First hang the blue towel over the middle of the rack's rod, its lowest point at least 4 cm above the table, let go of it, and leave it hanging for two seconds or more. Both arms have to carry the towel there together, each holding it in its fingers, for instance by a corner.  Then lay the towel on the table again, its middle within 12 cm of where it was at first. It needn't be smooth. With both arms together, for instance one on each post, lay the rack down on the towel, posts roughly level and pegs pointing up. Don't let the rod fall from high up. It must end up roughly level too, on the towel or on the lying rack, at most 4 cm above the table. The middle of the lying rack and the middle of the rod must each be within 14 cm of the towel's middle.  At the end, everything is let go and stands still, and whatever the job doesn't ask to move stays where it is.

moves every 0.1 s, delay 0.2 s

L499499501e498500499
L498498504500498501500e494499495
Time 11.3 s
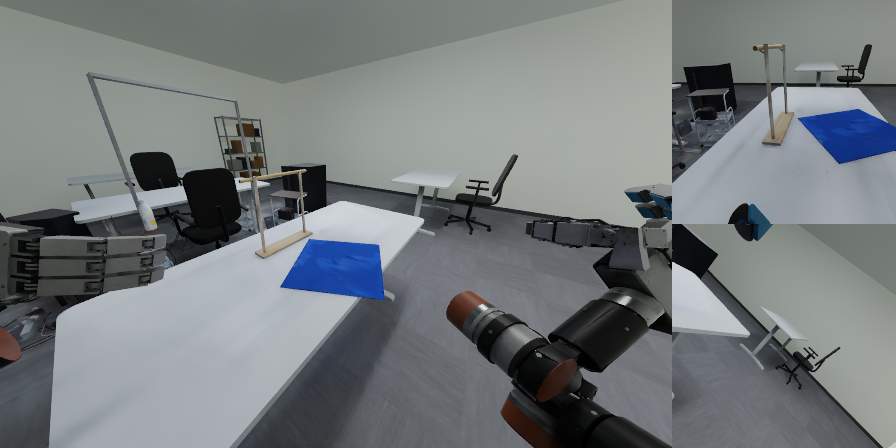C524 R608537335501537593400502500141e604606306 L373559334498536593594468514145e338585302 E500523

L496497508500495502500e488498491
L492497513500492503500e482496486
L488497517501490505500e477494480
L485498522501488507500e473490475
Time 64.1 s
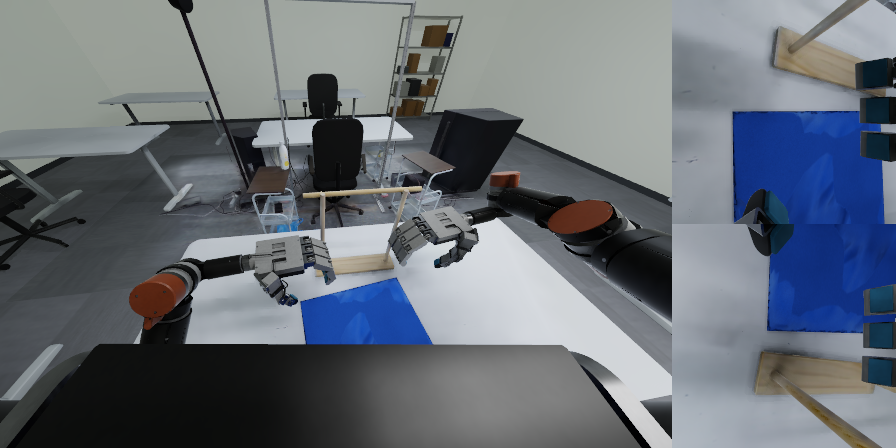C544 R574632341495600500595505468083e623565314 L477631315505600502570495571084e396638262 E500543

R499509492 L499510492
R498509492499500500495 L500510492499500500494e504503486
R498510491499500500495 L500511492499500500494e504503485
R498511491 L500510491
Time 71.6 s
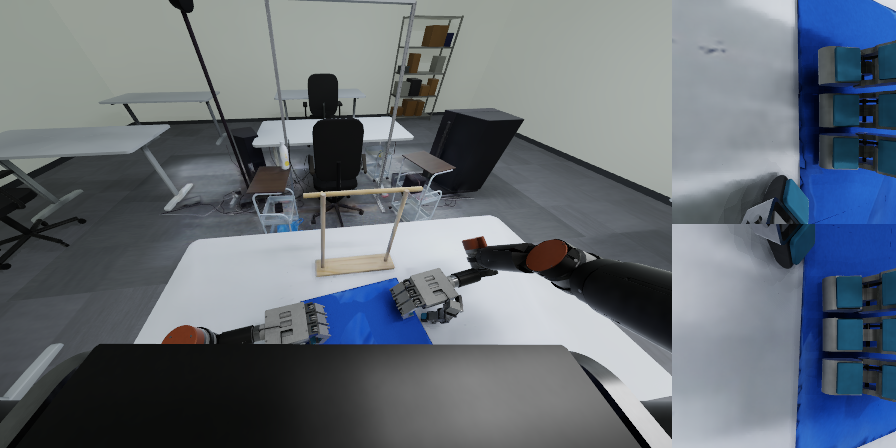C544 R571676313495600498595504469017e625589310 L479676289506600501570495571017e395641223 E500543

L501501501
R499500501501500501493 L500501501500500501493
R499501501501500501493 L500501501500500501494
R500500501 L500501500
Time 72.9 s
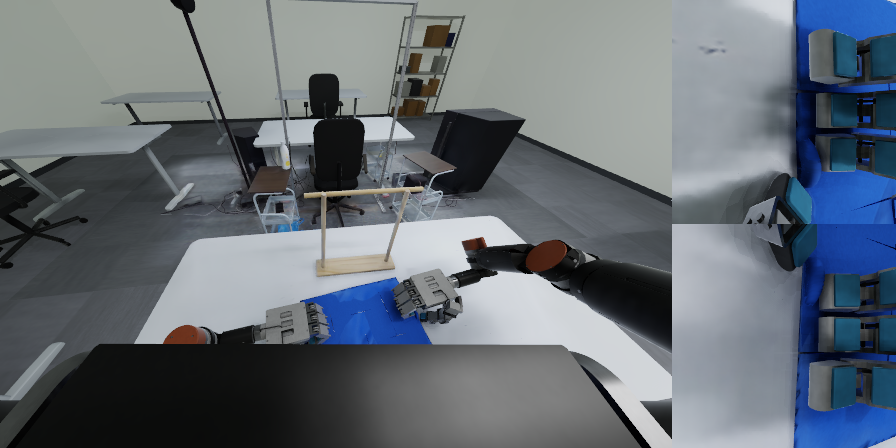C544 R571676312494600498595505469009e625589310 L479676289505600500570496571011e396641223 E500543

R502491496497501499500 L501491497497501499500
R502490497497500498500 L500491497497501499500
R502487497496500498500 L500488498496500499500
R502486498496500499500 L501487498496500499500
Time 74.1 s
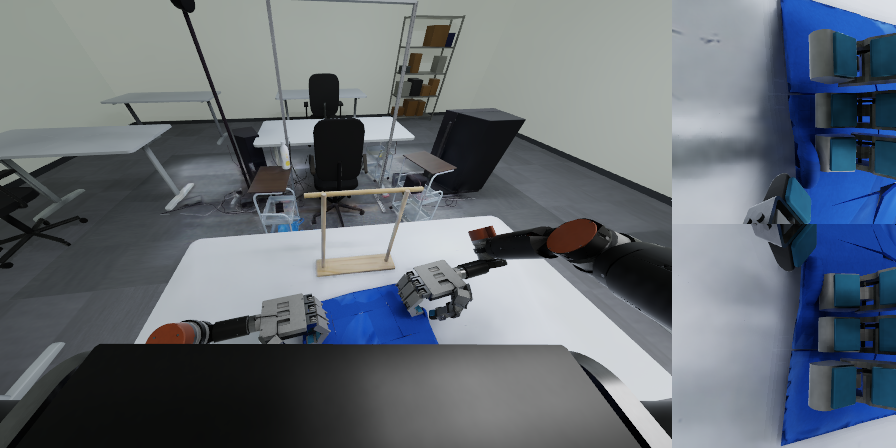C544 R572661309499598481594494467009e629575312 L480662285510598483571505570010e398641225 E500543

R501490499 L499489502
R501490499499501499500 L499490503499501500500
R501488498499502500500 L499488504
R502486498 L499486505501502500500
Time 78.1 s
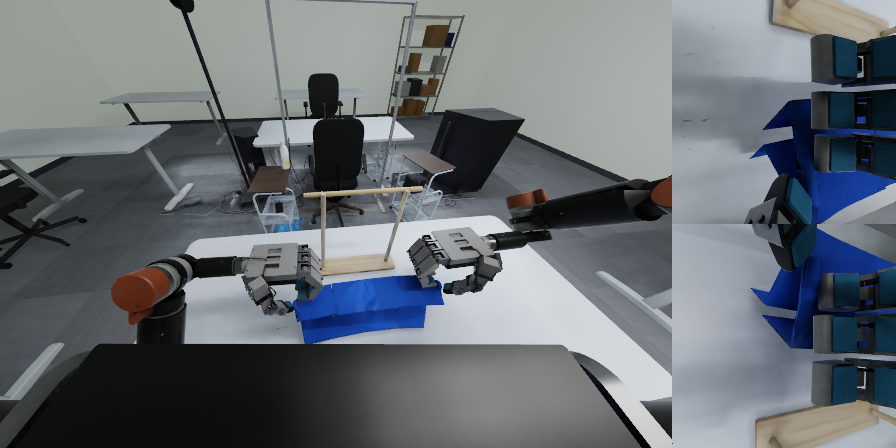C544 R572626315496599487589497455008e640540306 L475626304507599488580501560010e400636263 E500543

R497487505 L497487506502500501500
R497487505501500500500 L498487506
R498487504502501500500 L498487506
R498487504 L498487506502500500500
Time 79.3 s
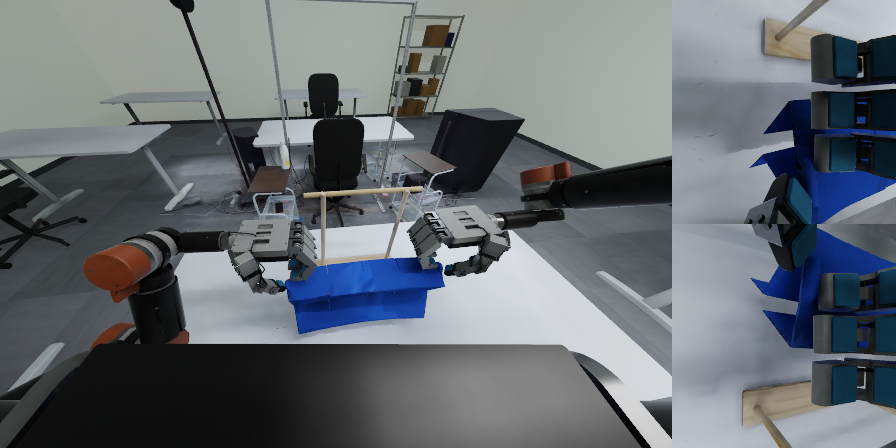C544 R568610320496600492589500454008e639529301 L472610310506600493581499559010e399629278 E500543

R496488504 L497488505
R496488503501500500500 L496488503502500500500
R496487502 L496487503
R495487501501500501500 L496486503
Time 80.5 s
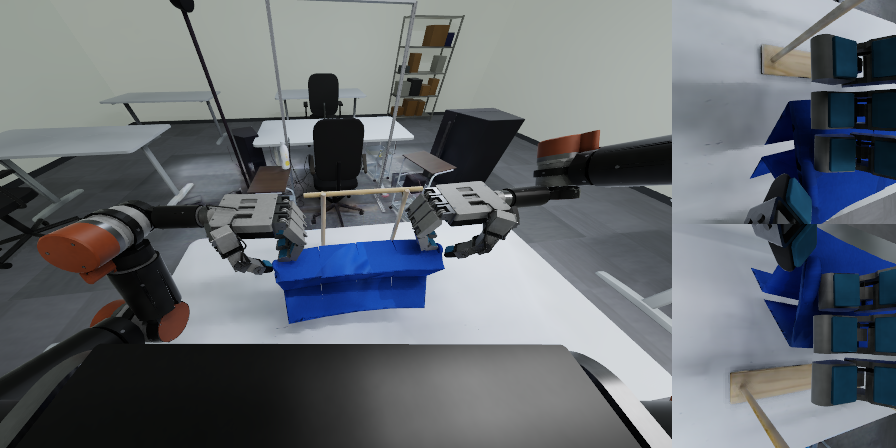C544 R563594323495600496588502453008e637519295 L467595314506600497581497559010e398619290 E500543

R495487500502500500500 L495486501
R495487500 L496487501502500500500
R495486499 L496487501
R495486499 L495486501
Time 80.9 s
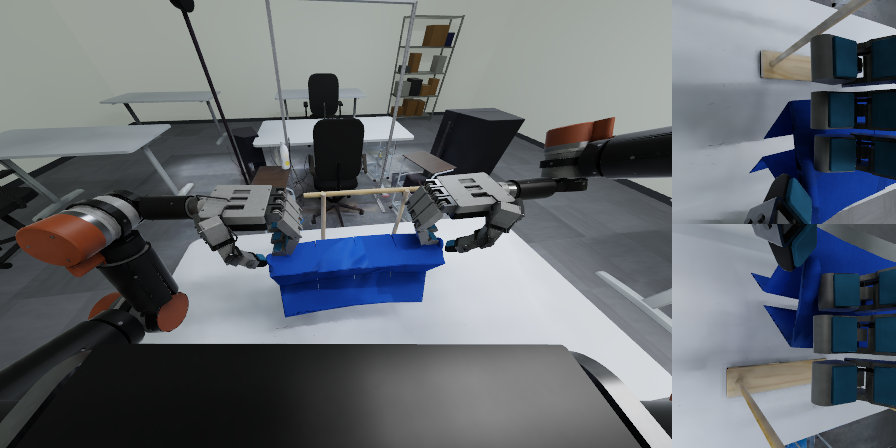C544 R561589323495600498588503453008e637516293 L465589314506600499581496558010e397615294 E500543

R496490500501500500500 L496489501
R496490499 L497490500501500500500
R496487498501500500500 L496488499
R496486498 L496486499502500500500
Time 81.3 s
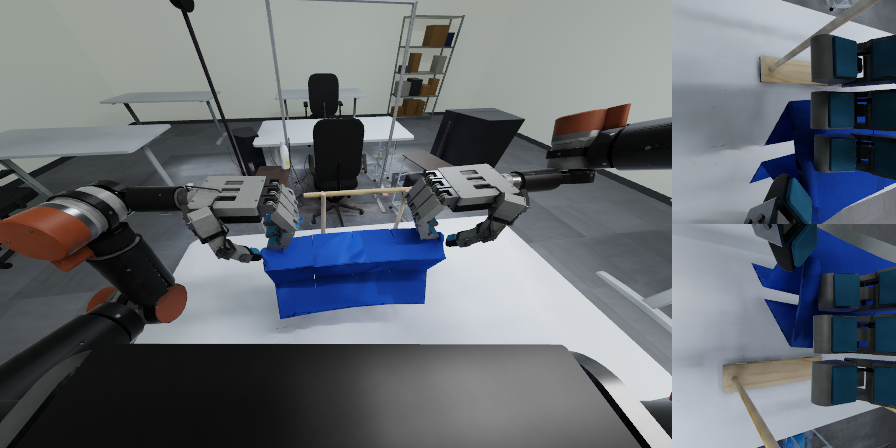C544 R560584323495600499588504453008e636513291 L463584314506600500581495558010e397611297 E500543

R495487498501500501500 L496486499
R495487498 L496487498
R496487498501500500500 L495487499501500500500
R495487498 L495486499502500500500
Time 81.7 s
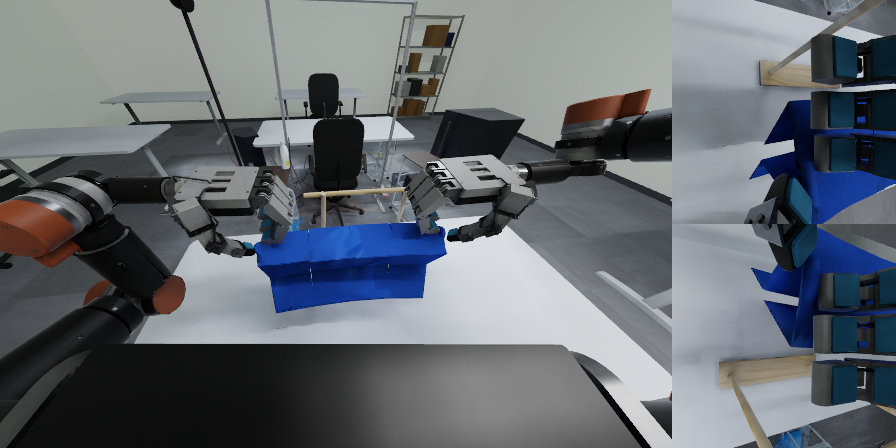C544 R558578322495600500588505453008e635510288 L461578314506600501581495558010e396607300 E500543

R496489498501500500500 L497489499
R496489500 L497489501
R496488501501500500500 L496488502501501501500
R495487502 L495487503
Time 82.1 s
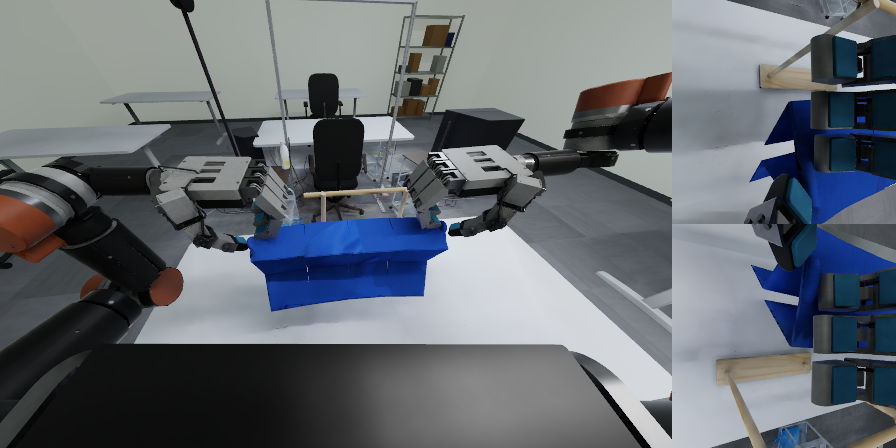C544 R556573321495600502588505452008e635507285 L459573313506600503581494558010e395603303 E500543

R495486502502500500500 L495486503501500500500
R495487501 L496486502
R496487501 L496487502502500500500
R496487502501500500500 L496487502
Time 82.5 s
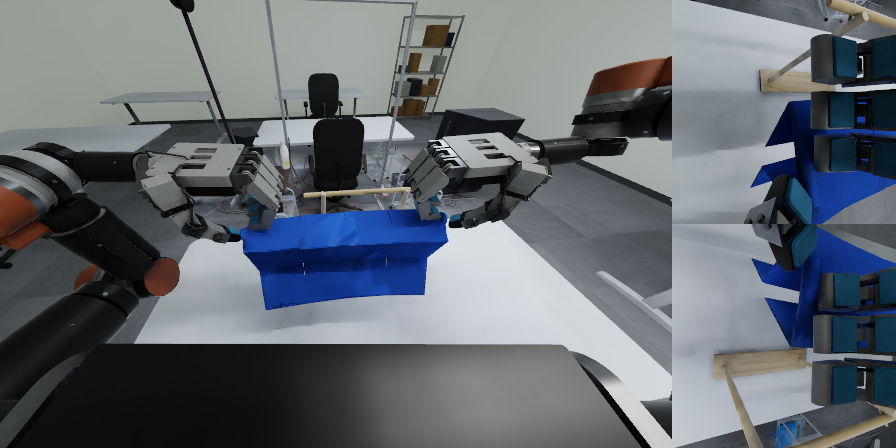C544 R554568322495600504588506452008e633505283 L458568314505600504582494557010e395598305 E500543

R496490502 L497489502
R496490503 L497490504
R496489505501500501500 L496489506501500500500
R496488506 L496488507
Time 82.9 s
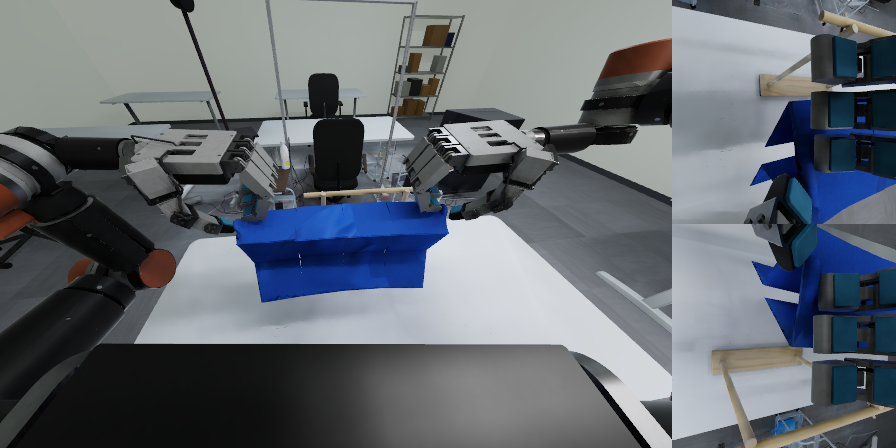C544 R553563323495600504588506452008e632503282 L456563315505600505582493557010e394593308 E500543

R496488506501500500500 L496488506502500500500
R495489506 L496488506
R495489506502500500500 L496488507
R496488506 L496488507501500500500
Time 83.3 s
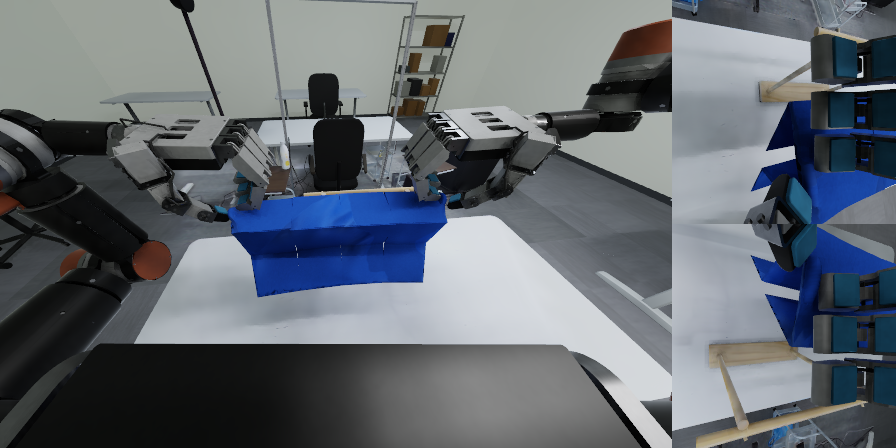C544 R551558325494600506588508452008e631503282 L454559318505600507582492557010e393589309 E500543

R497490504 L497490505
R497492506 L497491506501501500500
R497492508501500500500 L497491509
R497492509 L497491510501500500500
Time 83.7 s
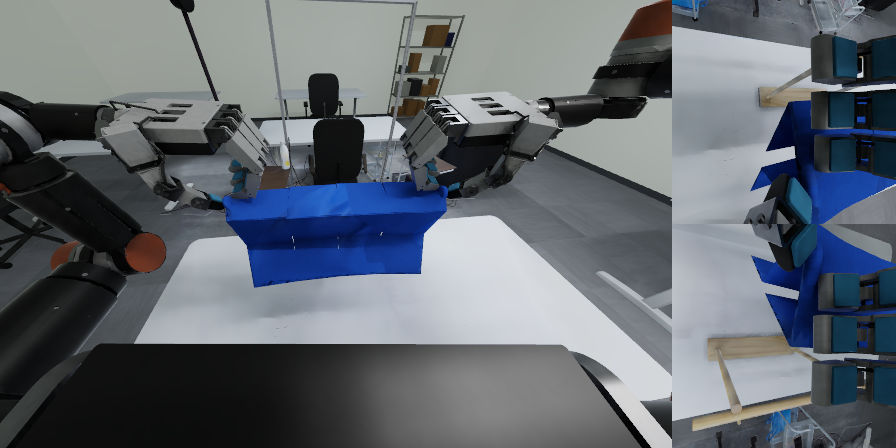C544 R550554328494600507587508452008e628502282 L453554320505600508582491557010e392584311 E500543

R496491510501500500500 L497491509
R496491510 L497490509501500500500
R497493508501500500500 L498492509
R498497504 L499496504
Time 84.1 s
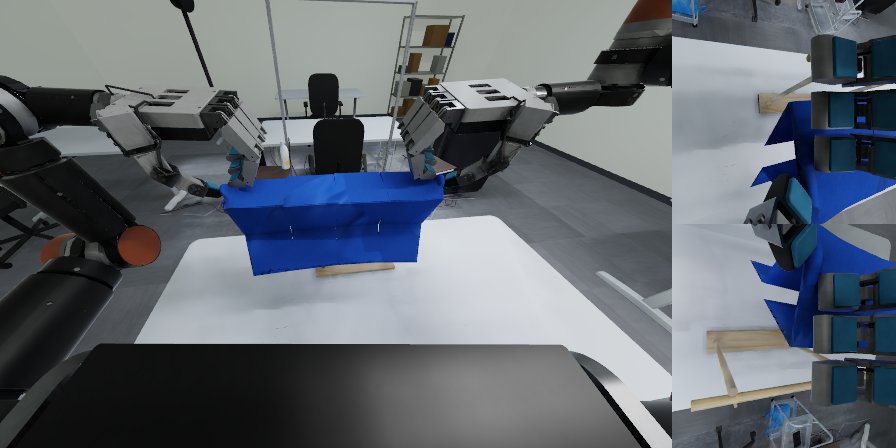C544 R548549332494599509587509452008e626503284 L451550325505599510582490556010e391579312 E500543

hold
hold
hold
hold
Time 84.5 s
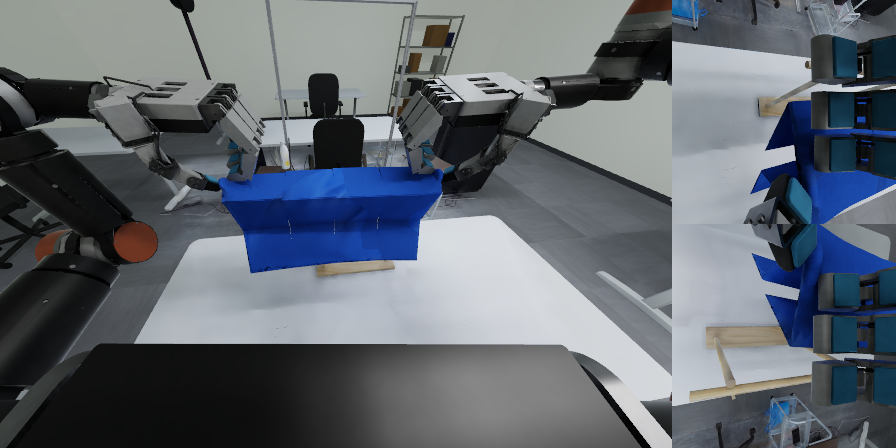C544 R548548334494599510587510452008e624503285 L451548326505599510582490556010e390577312 E500543

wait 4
B503496500
B506493500
B509489500
B512486500
B513485500
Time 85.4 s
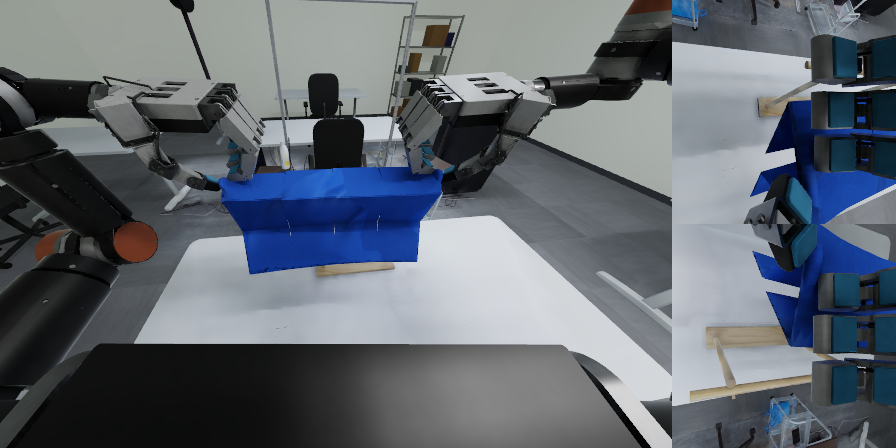C544 R548548334494599510587510452008e625503285 L451548327505599510582490556010e391577313 E500543

B513484500
B513484499
B513483499
B512483500
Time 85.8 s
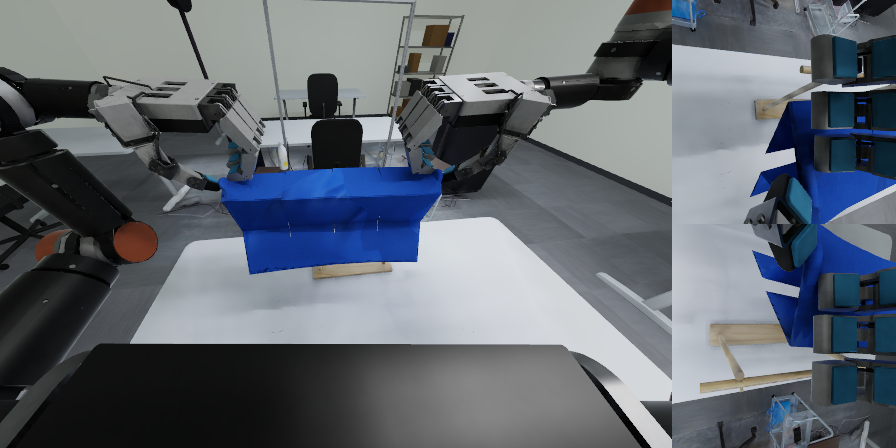C545 R547548335494599510587510452008e624503286 L450548327505599510582490556010e390577313 E500543

B512483500
B512483500
B512484500
B512484500
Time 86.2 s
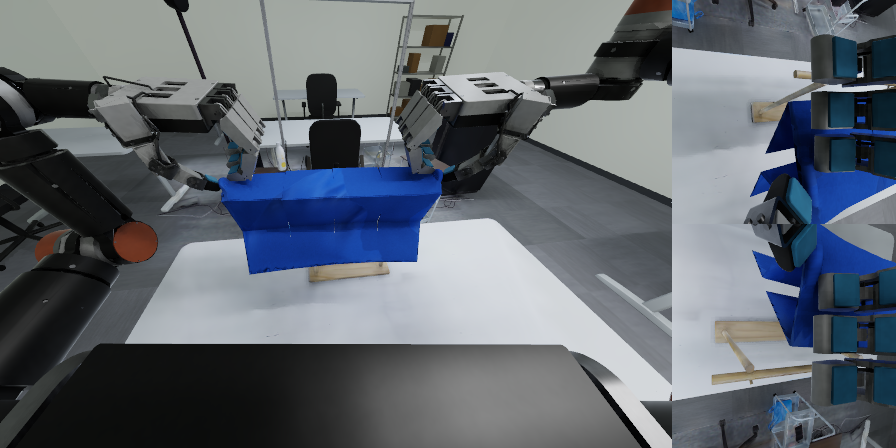C544 R550547334494599510587510452008e626502284 L453547327505599510582490556010e392575313 E500543

B513484500
B513483500
B513483500
B512483500
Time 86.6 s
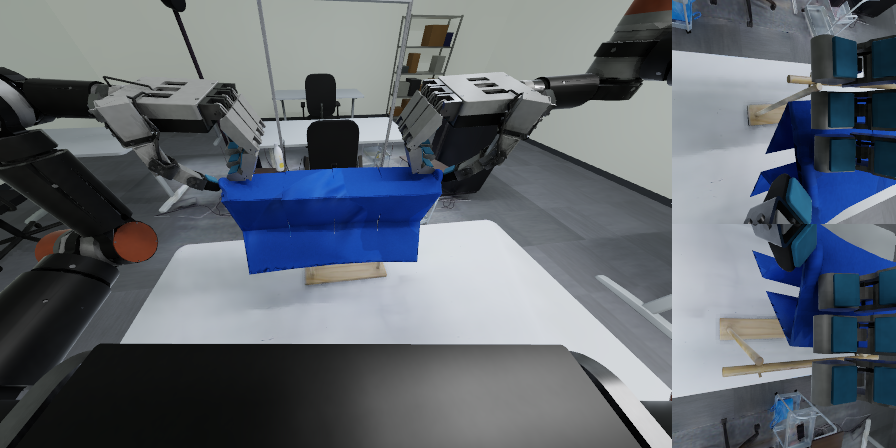C544 R548548334494599510587510452008e624503285 L451548327505599510582490556010e390576313 E500543

B512483500
B512483500
B512483500
B512484500
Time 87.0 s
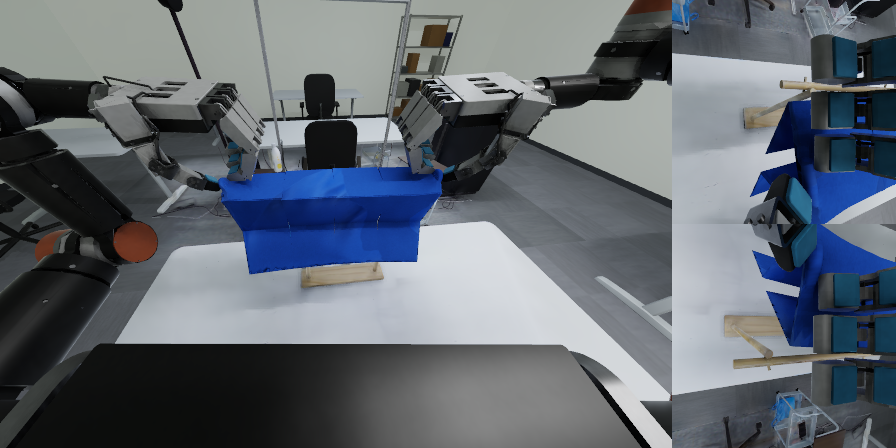C544 R549546337494599510587510452008e626501288 L453546329505599510582490556010e392574315 E500543

B512484499
B512484499
B513483500
B513483500
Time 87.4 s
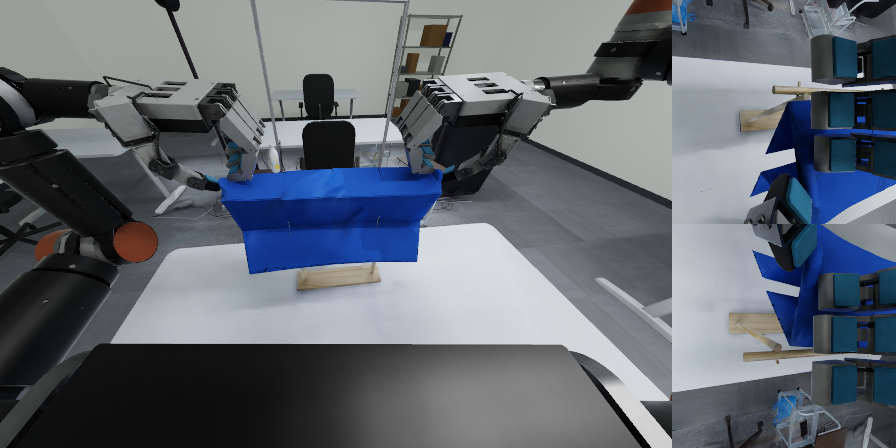C544 R543546338494599510588510453008e620501289 L447546329505599511582490557010e386574315 E500543

B513483500
B513483500
B512483500
B509487500
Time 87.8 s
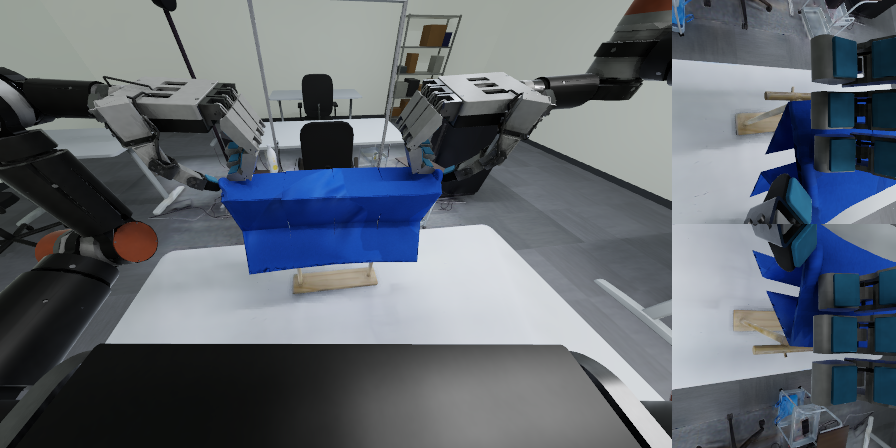C543 R546545338494599509588510454008e624500290 L450545329505599511581490557010e389573314 E500543

B506491500
B503494500
hold
hold
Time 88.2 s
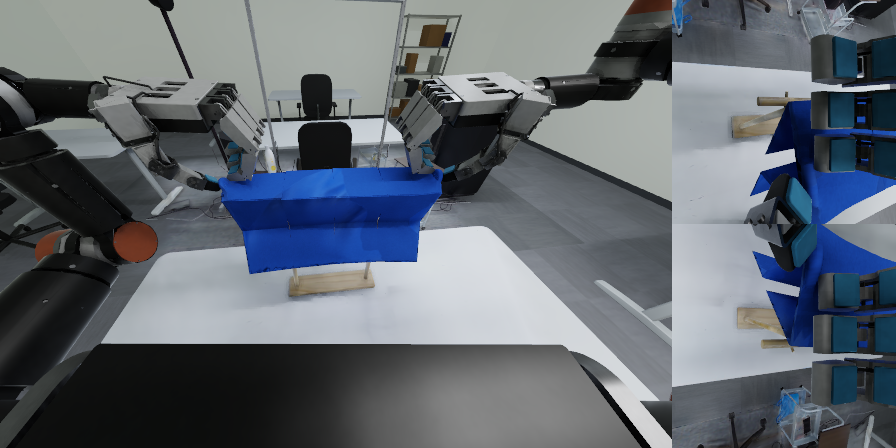C544 R547546333495599510587510451008e623501282 L451546327505599510583490555010e390575314 E500543

hold
hold
R500501505 L499501506501500500500
R499502511501500500500 L498502512
R498503513502500500500 L498503513501500500500
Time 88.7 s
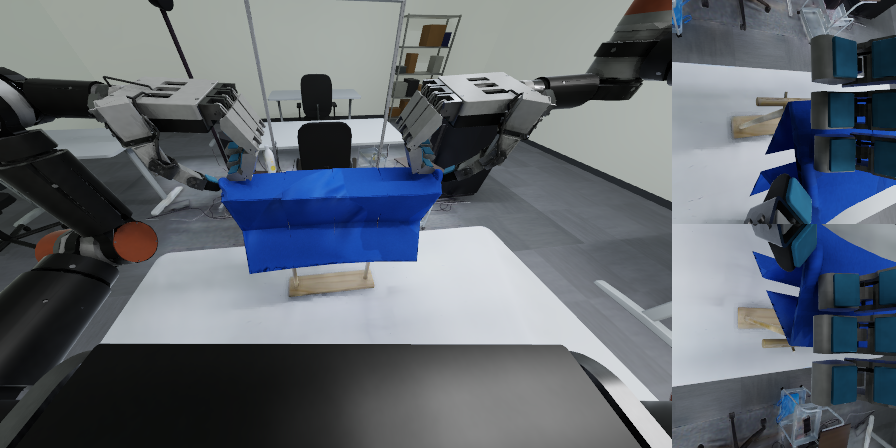C544 R547546333495599510587510451008e623502283 L450546327505599511583490555010e389575314 E500543

R497503512 L498503513
R497503512501500501500 L498502513
R498502509 L498502510501500501500
R499502509 L499502510
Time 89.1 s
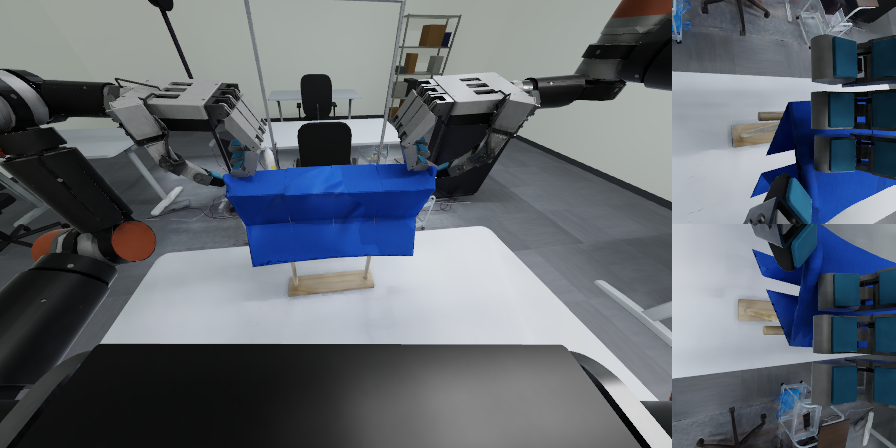C544 R547547338495599511587510451008e621504286 L450547332505599512583489555010e389574314 E500543

R498502512501500500500 L499502512
R498503513 L498502513501500500500
R498503512501501500500 L498502513
R498502511 L498502511
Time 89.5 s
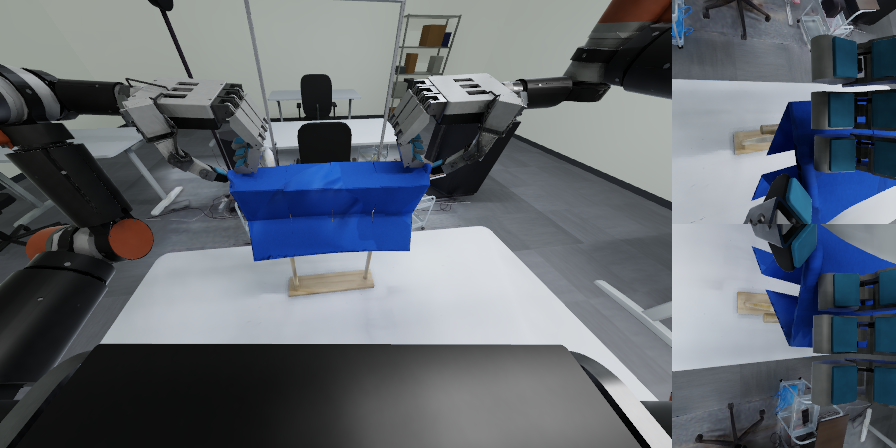C544 R546548343494599513586512451008e619507290 L449548338504599514583489554010e388573314 E500543

R499502508501500500500 L499502509501500500500
R499502508 L499501509
R499501508501500500500 L499501508
R499501507 L499501508
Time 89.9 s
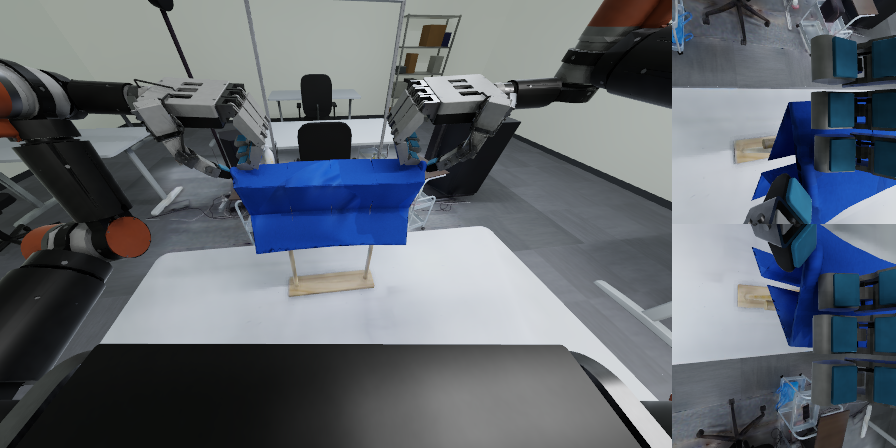C544 R545549347494599514586512451008e617510293 L449549343504599516583488554010e387572314 E500543

R499501507 L499501507
R499501506 L500501506501500500500
R499501505501500500500 L500501506
R499501505 L499501505
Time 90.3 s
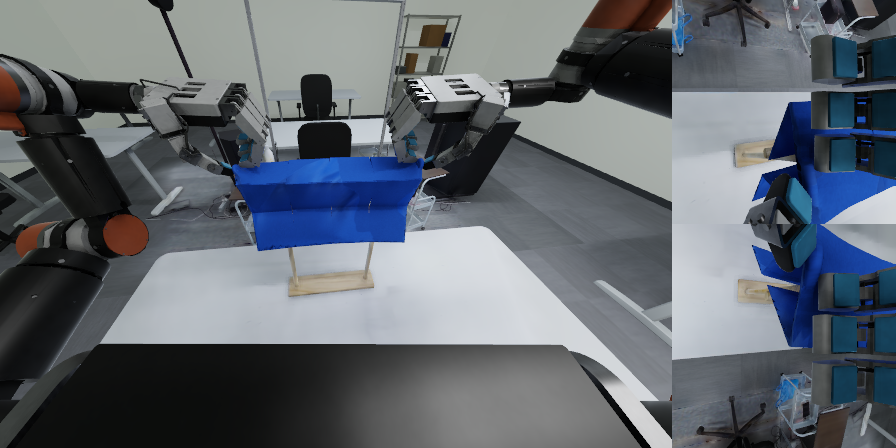C544 R545549350494599515586513451008e614513296 L448549346504599516583488554010e387570314 E500543

R499501505 L499500504
R500501504 L500500504
R500501503 L500501504
R499501503 L500501503501501500500
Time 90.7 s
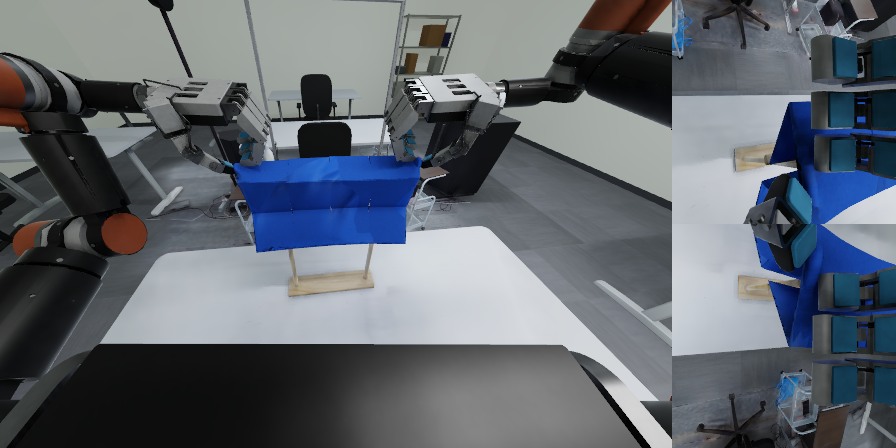C544 R545549352494599516586513451008e613515297 L448550348504599517583487554010e387569315 E500543

R499501503501500500500 L500500503
R500500503 L499500503
R500500502 L499501503
R500501502 L500501502
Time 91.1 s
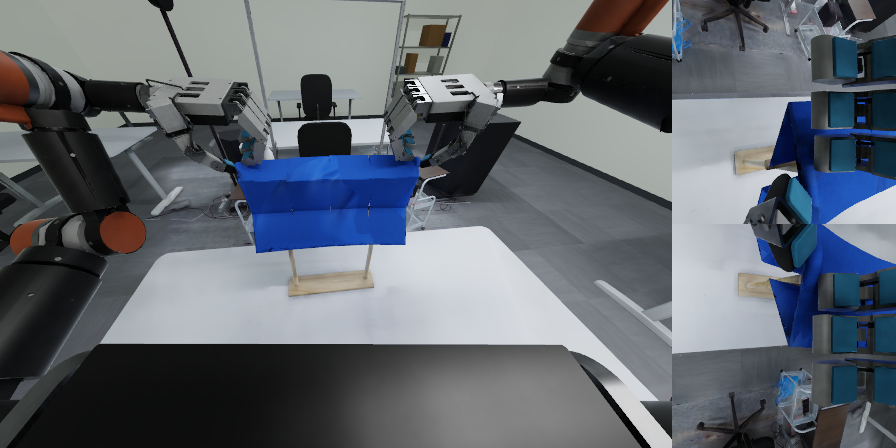C544 R545549354494598517586514451008e612516298 L448550349505598517584487553010e387569315 E500543

R500501502 L500500502
R499500502 L500500502
R499500502 L500500502
R500501503 L500501503
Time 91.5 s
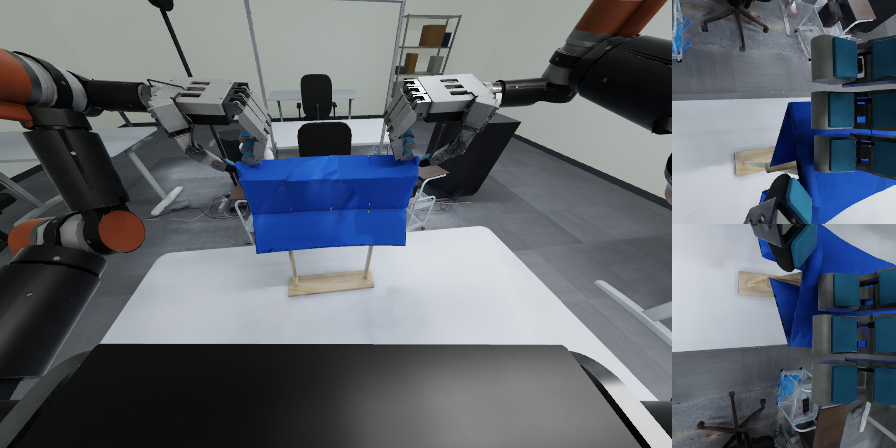C544 R545549355494598517586514451008e611517299 L448550350505598517584487553010e387568315 E500543

R500501503 L500501503
R499501502 L500500502
R499500502 L499500502
R500500502501500500500 L499500502
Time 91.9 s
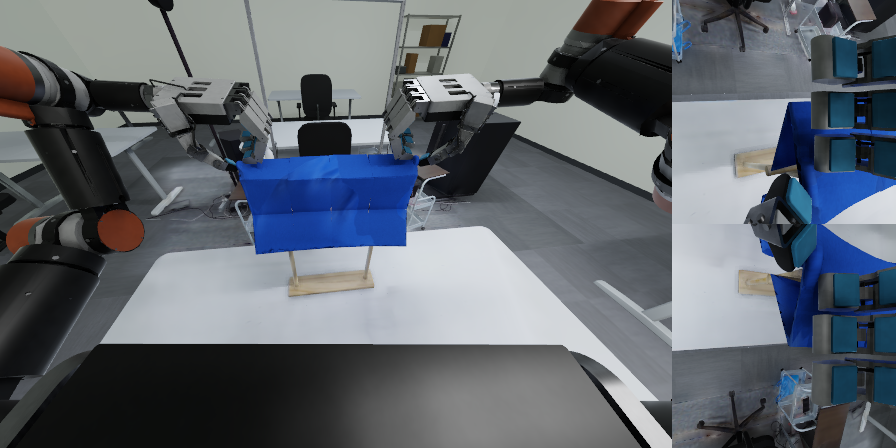C544 R545550356494598517586514451008e610518300 L448550351505598517584487553010e386567315 E500543

Re502499499 L500500501
hold
hold
hold
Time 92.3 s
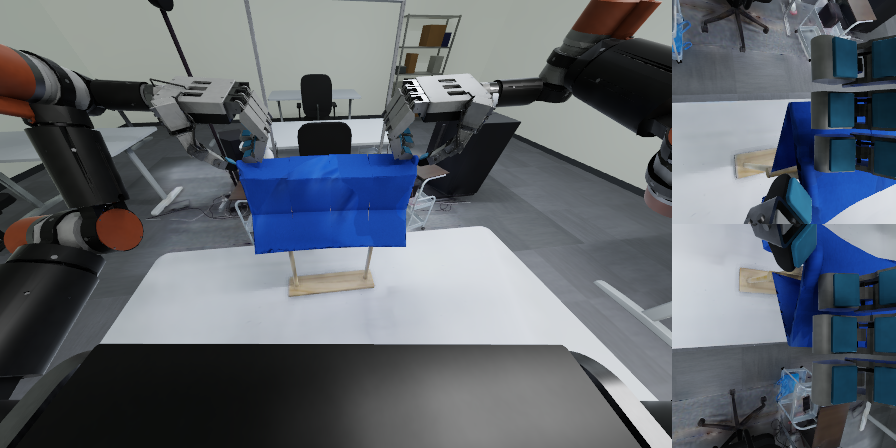C544 R545550356494598518586514451008e609519300 L448550352505598517584487553010e386567315 E500543

hold
hold
hold
hold
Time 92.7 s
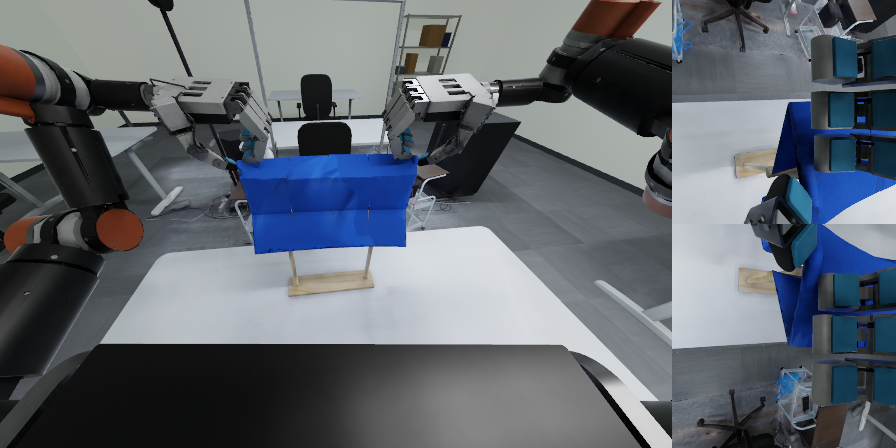C544 R545550356494598517586514451008e609519300 L448550352505598517584487553010e386567315 E500543

L500501500
R501500500 L499501500
hold
hold
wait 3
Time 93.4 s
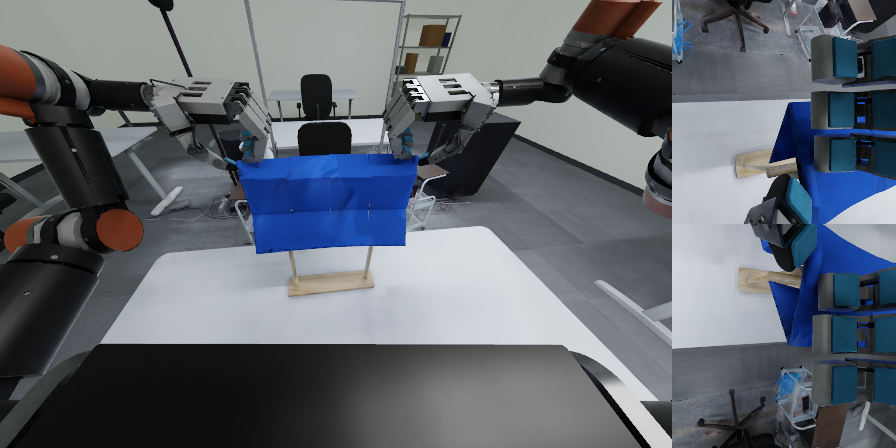C544 R545550356494598518586514451008e610519300 L448550352504598517584487553010e386567315 E500543

hold
hold
hold
hold
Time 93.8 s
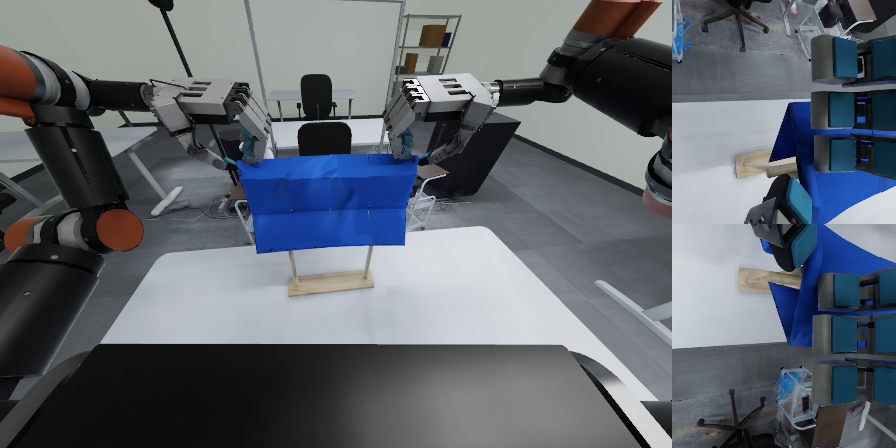C544 R545550356494598518586514451008e610519300 L448550352504598517584487553010e386567315 E500543

hold
hold
R501500500 L499500500
hold
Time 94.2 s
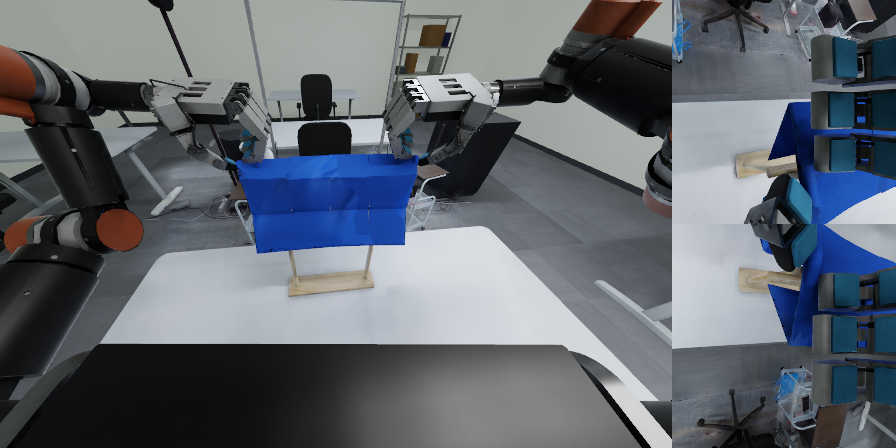C544 R545550356494598518586514451008e610519300 L447550352504598517584487553010e386567315 E500543

hold
hold
hold
hold
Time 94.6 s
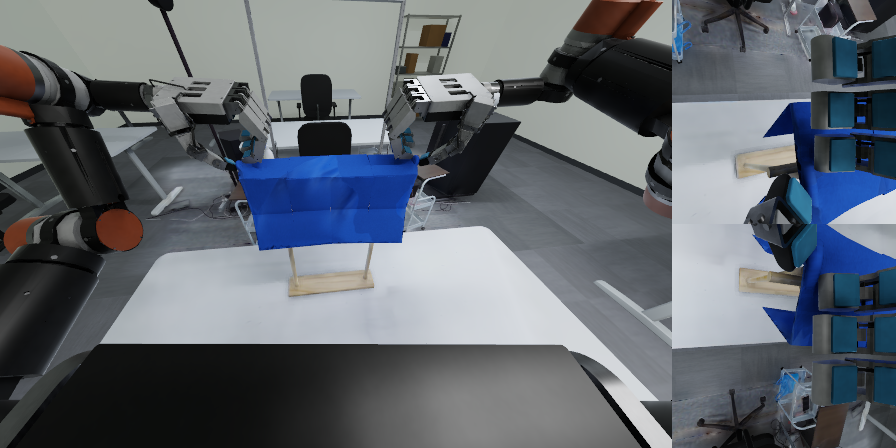C544 R545550356494598518586514451008e610519300 L447550352504598517584487553010e386567315 E500543

hold
hold
hold
hold
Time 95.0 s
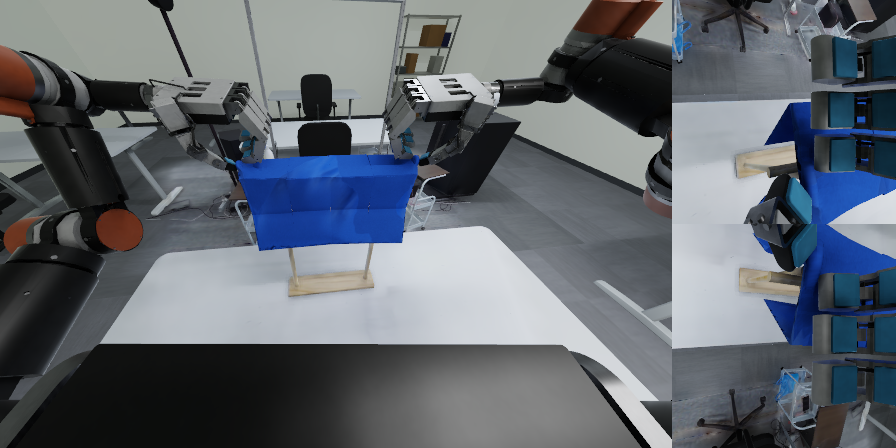C544 R545550356494598518586514451008e610519300 L447550352504598517584487553010e386567315 E500543

hold
R501506499 L500505497
R501511498499499500500 L500510494500499500500
R501512497 L500513493499498500500
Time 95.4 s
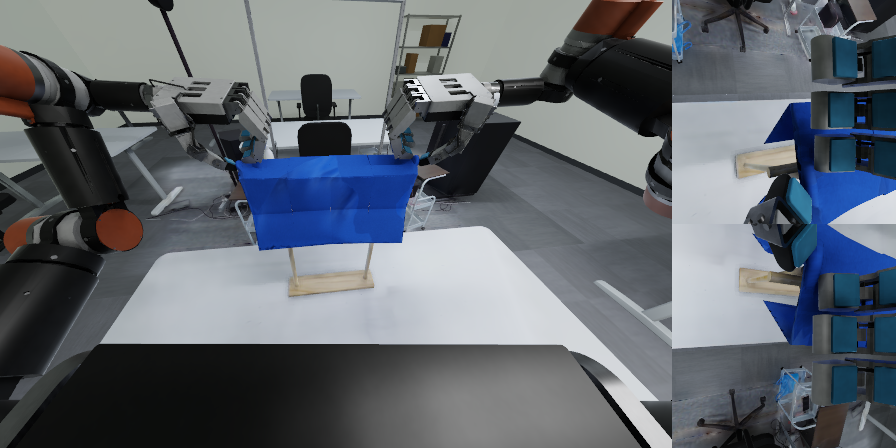C544 R545550356494598518586514451008e610519300 L447550352505598517584487553010e386568315 E500543

R500512497498499500500 L501513493
R500512497 L501513495499499500500
R500514498 L500514497
R501514498 L500515497
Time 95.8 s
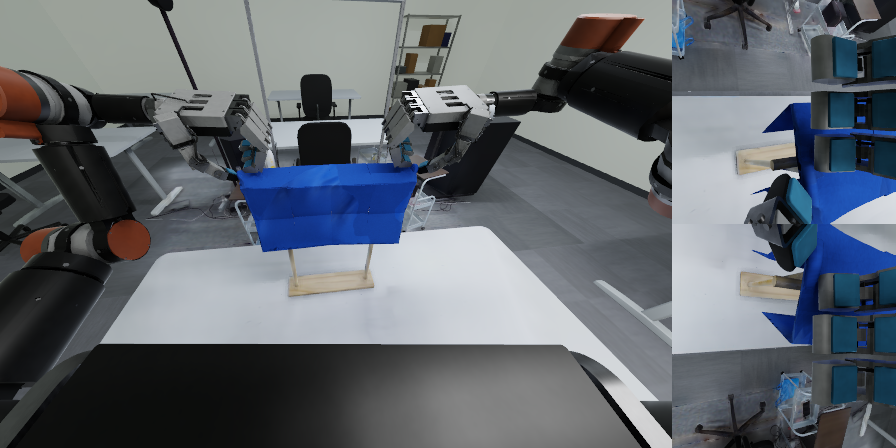C544 R545555355494599516587513452008e612519301 L447555349504599517583487555010e386575314 E500543

R500514498499499500500 L501514496499500500500
R500514498 L501514496498499500500
R500508499 L500509498
R500508499498500500500 L500509499
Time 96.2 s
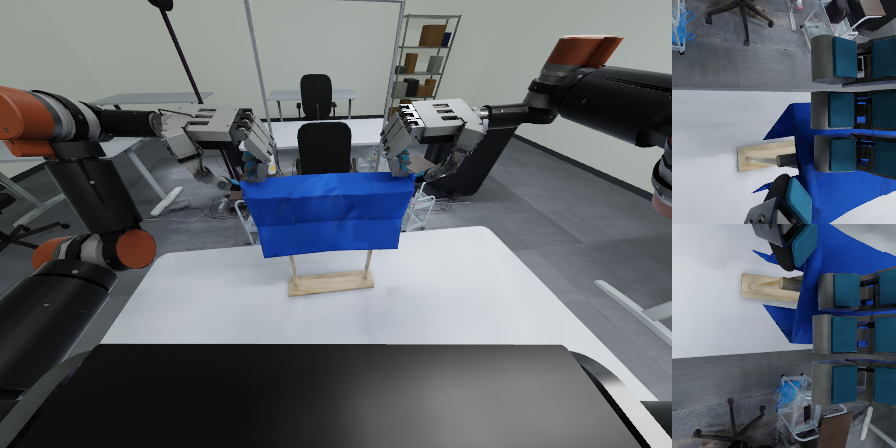C544 R545561354493599515587513453008e614520301 L447561347504599515582488556010e386580313 E500543

R500512499 L500512498
R500513498 L500513498498500500500
R500511498499500500500 L500511499
R501510499 L500510499
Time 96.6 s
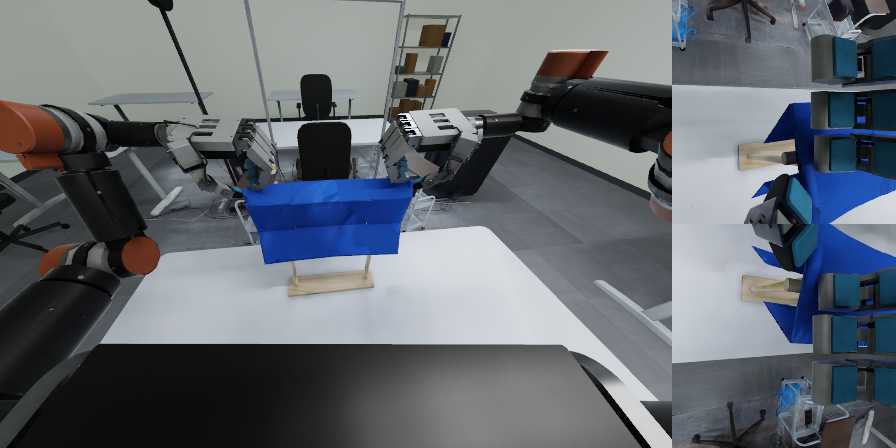C544 R545564354493599513587512453008e614522302 L447565347504599515582488556010e386584312 E500543

R500510499 L500510498
R500507499499500500500 L501507499e495507498
R500506500 L501506499499500499500e494506498
R500507500498500500500 L499508500498500500500
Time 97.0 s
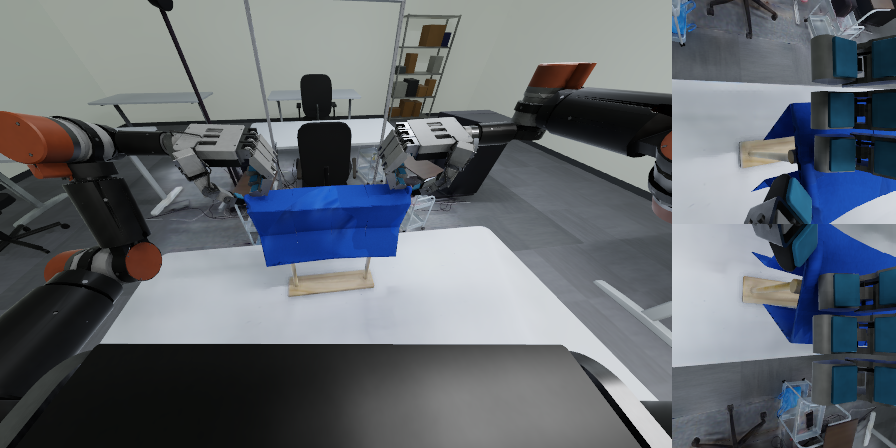C544 R545569353493599513587512453008e616523302 L447569346504599513582489556010e386588311 E500543

R500507499 L500507500
R500506500 L500506499
R500505500499500499500 L500506499499500500500
R500505500 L500505500
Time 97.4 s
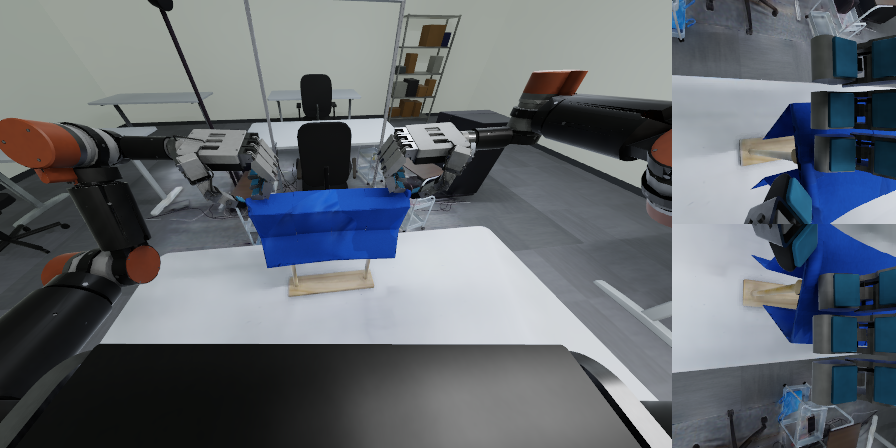C544 R545572353493599510587511452008e616524303 L448572346504599511582490557010e384590310 E500543

R500505499 L500504500
R500504499499500500500 L500504499499500500500
R500503500 L500504499
R499504500 L500504500
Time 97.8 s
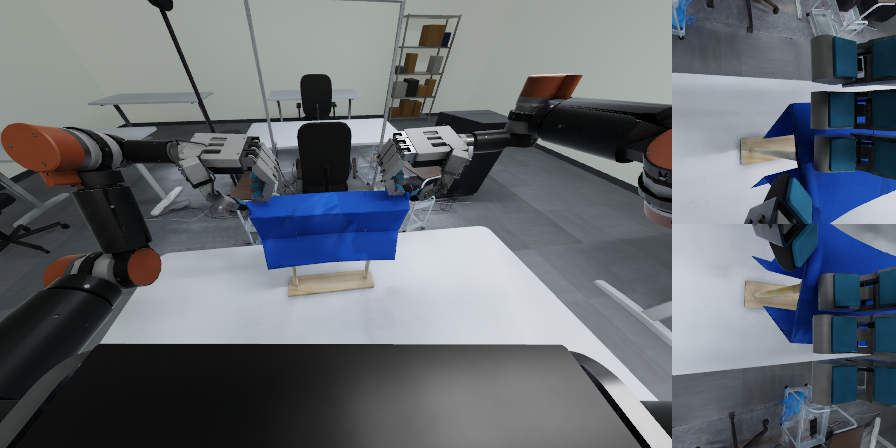C544 R546574353494599509587510452008e615525304 L447574346504599510582491557010e384591309 E500543

R499503500 L500503500499500500500
R500503500499500500500 L501503500
R500503500 L501503500
R500503500 L500503500499500499500
